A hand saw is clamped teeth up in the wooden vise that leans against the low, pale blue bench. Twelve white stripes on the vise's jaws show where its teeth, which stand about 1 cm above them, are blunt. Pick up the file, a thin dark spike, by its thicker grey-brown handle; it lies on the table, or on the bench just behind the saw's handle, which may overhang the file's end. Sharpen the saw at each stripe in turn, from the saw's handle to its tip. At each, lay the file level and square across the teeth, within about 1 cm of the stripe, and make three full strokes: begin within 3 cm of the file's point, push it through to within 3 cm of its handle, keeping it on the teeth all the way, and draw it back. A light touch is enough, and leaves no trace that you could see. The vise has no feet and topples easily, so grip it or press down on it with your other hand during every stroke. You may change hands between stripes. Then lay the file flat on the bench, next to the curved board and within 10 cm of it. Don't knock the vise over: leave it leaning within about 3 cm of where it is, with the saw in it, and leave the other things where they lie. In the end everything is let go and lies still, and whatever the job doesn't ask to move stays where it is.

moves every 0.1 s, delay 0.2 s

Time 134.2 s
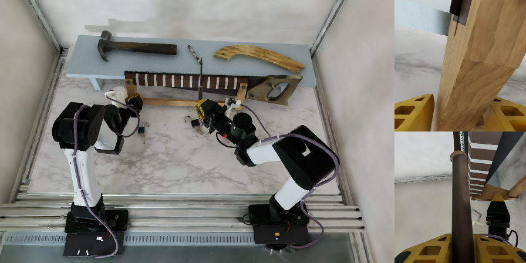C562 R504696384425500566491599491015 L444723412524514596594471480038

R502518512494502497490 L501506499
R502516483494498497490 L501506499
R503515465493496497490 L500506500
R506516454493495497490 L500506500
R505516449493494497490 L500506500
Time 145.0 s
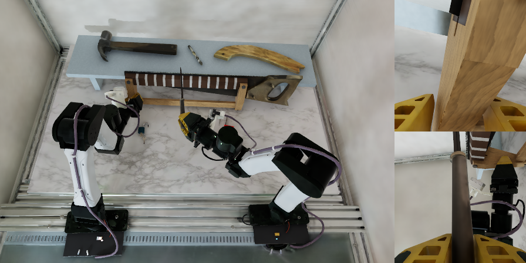C562 R490693367419499559491599490015 L444723412524514596594471480038

L500506499
L500506499
L500506499
L500506499
L500506499
L500506499
L501506499
L501506499
R504512500498501497490 L500506499
R508525499495501494490 L500506499
R508532499493501493490 L500506499
R508537497491501491490 L501506499
R503530511493503493490 L500506499
R500524525494505495490 L500506499
R498522531494506495490 L500506499
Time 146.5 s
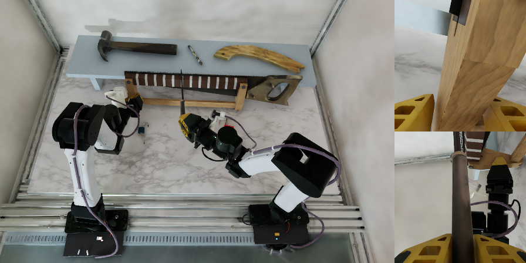C562 R490695367420501559492599489015 L444723412524514596594471480038

R498523538494507496490 L501506499
R498523539494507496490 L501506499
R497524544494507496490 L500506499
R499524545495507497490 L500506500
R500524545496507497490 L500506500
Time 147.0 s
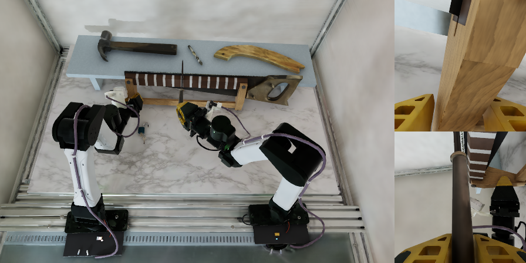C562 R487695380424500565491599490015 L444723412524514596594472480038

R501523543496507497490 L500506499
R502520513496502496490 L500506499
R503517484495498496490 L500506499
R504515465495495495490 L500506499
R507516454494494495490 L500506499
